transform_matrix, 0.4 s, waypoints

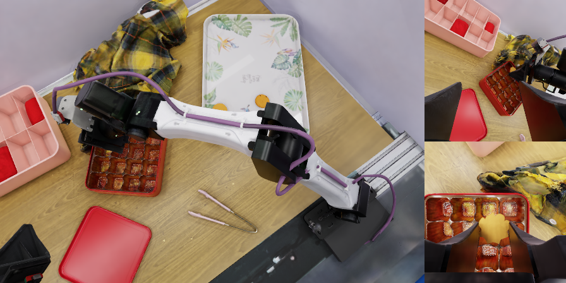R 479 95 95, 44 58 -69, 78 -62 -3, 41. L 306 280 290, 96 3 -27, 17 -85 50, 84. Camera 150 -5 752, 24 -16 -96, -58 -82 -1
right matrix: 0.441 0.784 0.436 0.479 0.526 -0.620 0.582 0.095 0.727 -0.028 -0.686 0.095; gripper: 0.041
left matrix: 0.214 0.167 0.962 0.306 0.522 -0.853 0.032 0.280 0.826 0.495 -0.269 0.290; gripper: 0.084

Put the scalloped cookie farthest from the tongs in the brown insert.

right matrix: 0.426 0.768 0.478 0.484 0.502 -0.640 0.582 0.113 0.753 -0.008 -0.658 0.099; gripper: 0.030
left matrix: 0.213 0.166 0.963 0.306 0.522 -0.853 0.032 0.280 0.826 0.495 -0.269 0.290
